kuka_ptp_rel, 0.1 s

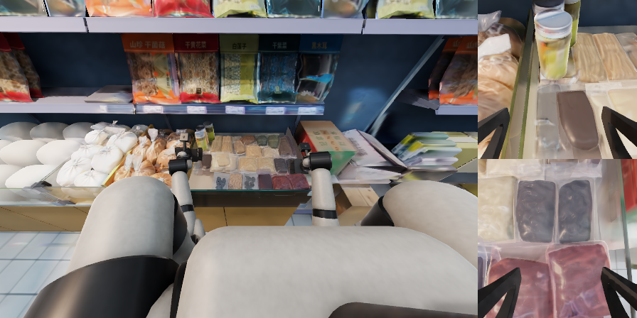R joints 13 4 3 -135 -25 85 -28, 512 -243 124, 58 -1 -81, -1 -100 0, 75. L joints 10 2 18 -116 -10 43 -27, 612 309 150, 88 -4 -47, -4 -100 1, 89. Torso joints 709. Base. Camera 65 61 647, 70 0 -72, 0 -100 0

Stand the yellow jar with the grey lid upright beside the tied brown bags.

R: GRIP(74.6)
L: GRIP(89.6)
SET_base({forward 5.1, left 0.1, turn_left 0.00})
